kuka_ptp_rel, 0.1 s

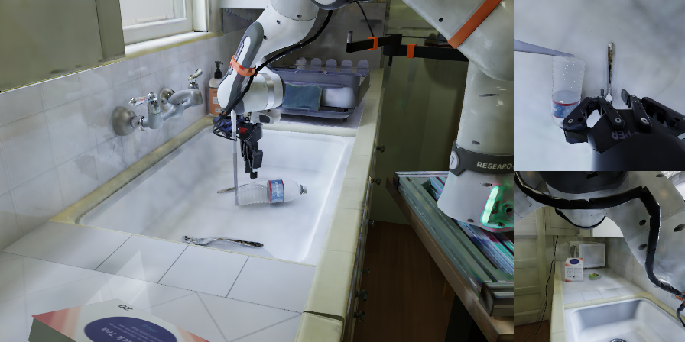R joints -23 53 -20 -100 31 148 97, 458 -441 -119, 0 0 -100, 33 -94 0, 45. Camera 454 791 409, -1 -92 -39, -100 1 0

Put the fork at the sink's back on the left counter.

GRIP(32.8)
